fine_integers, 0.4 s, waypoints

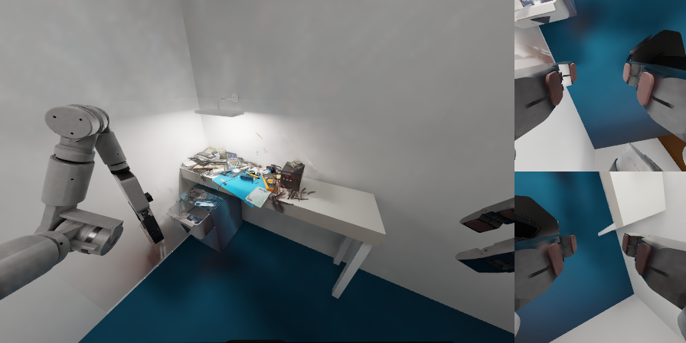R 264 -511 269, 33 -2 -94, 62 -74 23, 101. L 450 427 65, -4 -4 -100, -65 -76 6, 102. Base. Camera 53 -1 580, 87 -1 -50, 0 -100 0
26396,-51123,26915,27737,10556,4607,10100,45000,42738,6453,28981,-10734,-419,10200,0,0,0

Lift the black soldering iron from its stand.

26398,-51121,26920,27728,10545,4586,10100,45000,42738,6453,28967,-10737,-447,10200,1986,459,11
